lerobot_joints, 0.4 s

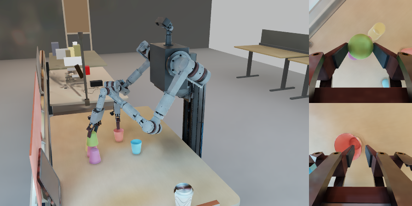R joints 131 -72 -135 -103 49 109 66, 386 -146 96, 3 14 -99, -17 -97 -14, 27. L joints -122 -89 145 -97 -23 94 -17, 606 67 176, 24 -25 -94, -70 -71 0, 57. Torso joints 623. Base. Head 0 50. Camera 806 1665 956, -34 -87 -34, -93 37 0
{"right_j1.pos": 131.3, "right_j2.pos": -72.0, "right_j3.pos": -134.9, "right_j4.pos": -102.7, "right_j5.pos": 48.5, "right_j6.pos": 109.5, "right_j7.pos": 65.8, "right_grip.pos": 34, "left_j1.pos": -122.3, "left_j2.pos": -88.9, "left_j3.pos": 145.0, "left_j4.pos": -97.3, "left_j5.pos": -23.2, "left_j6.pos": 94.0, "left_j7.pos": -16.6, "left_grip.pos": 72, "t1.pos": 623.0, "forward.pos": 0.0, "left.pos": 0.0, "turn_left.pos": 0.0, "pan.pos": 0.0, "tilt.pos": 50.1}

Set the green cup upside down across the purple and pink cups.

{"right_j1.pos": 130.2, "right_j2.pos": -72.0, "right_j3.pos": -136.3, "right_j4.pos": -100.6, "right_j5.pos": 47.2, "right_j6.pos": 106.4, "right_j7.pos": 64.6, "right_grip.pos": 36, "left_j1.pos": -120.3, "left_j2.pos": -89.3, "left_j3.pos": 144.3, "left_j4.pos": -96.7, "left_j5.pos": -21.3, "left_j6.pos": 93.2, "left_j7.pos": -15.1, "left_grip.pos": 27, "t1.pos": 623.0, "forward.pos": -0.1, "left.pos": 0.0, "turn_left.pos": 0.0, "pan.pos": 0.0, "tilt.pos": 49.9}
